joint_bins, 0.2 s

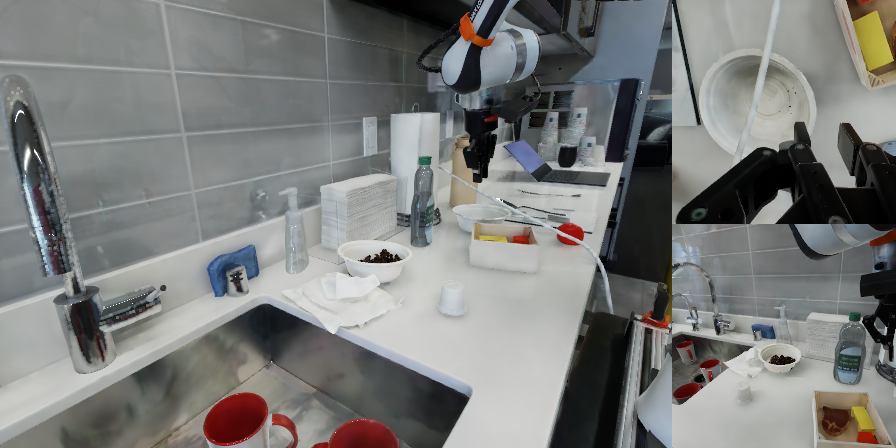R joints -29 11 -15 -122 -9 140 -35, 420 -427 171, -1 -20 -98, 4 98 -20, 26. Camera 108 462 338, 64 -71 -31, -75 -66 -4

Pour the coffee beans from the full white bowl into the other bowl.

done
